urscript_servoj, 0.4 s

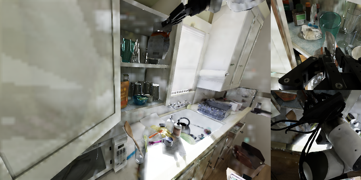R joints -20 -21 8 -84 37 119 146, 548 28 859, 84 32 -44, 37 -93 3, 18. Camera 299 496 648, 65 -71 -27, -73 -69 5
servoj([-0.3550, -0.3749, 0.1461, -1.4579, 0.6375, 2.0771, 2.5492])
rq_move(203)

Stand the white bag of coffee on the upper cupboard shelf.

servoj([-0.3731, -0.3199, 0.1578, -1.3788, 0.5961, 2.0364, 2.5960])
rq_move(255)
